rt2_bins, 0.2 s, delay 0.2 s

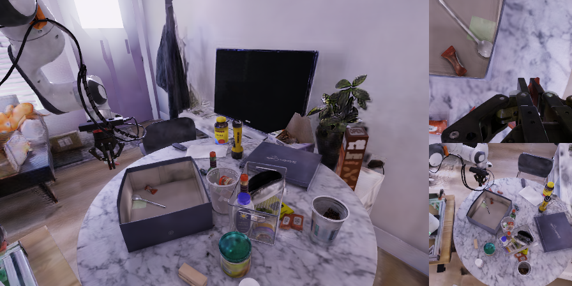R 396 340 136, -17 -37 -91, -90 44 -1, 10. Camera 140 -434 571, 67 59 -45, 65 -76 -4

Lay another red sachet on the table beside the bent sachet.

0 128 128 113 128 128 130 255
